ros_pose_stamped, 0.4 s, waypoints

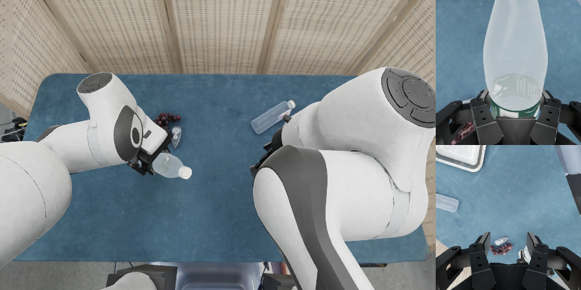R 338 -71 353, 12 27 -96, -86 51 4, 51. L 380 203 150, -15 -19 -97, -87 49 4, 59. Camera 153 17 873, 37 2 -93, 6 -100 0
right_pose: {position: {x: 0.3377, y: -0.0706, z: 0.3533}, orientation: {x: -0.486, y: 0.861, z: 0.090, w: 0.119}}
right_gripper: {position: 0.0506}
left_pose: {position: {x: 0.3799, y: 0.2031, z: 0.1500}, orientation: {x: 0.505, y: -0.855, z: 0.044, w: 0.114}}
left_gripper: {position: 0.0592}

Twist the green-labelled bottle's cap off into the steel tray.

right_pose: {position: {x: 0.3478, y: 0.0370, z: 0.3384}, orientation: {x: -0.323, y: 0.916, z: 0.144, w: 0.190}}
right_gripper: {position: 0.0510}
left_pose: {position: {x: 0.3995, y: 0.1466, z: 0.1708}, orientation: {x: 0.443, y: -0.844, z: 0.135, w: 0.270}}
left_gripper: {position: 0.0192}
